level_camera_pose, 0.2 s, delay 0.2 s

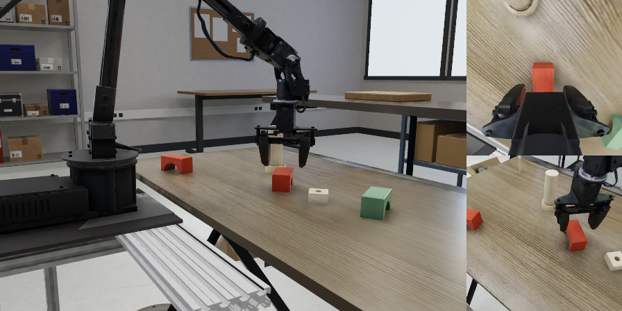R 85 137 692, 0 100 0, 97 0 -22, 50. Camera 186, 0 19 98, 100 0 0
R521534423500600500597500478050

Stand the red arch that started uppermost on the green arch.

R521537423500600500598500479051
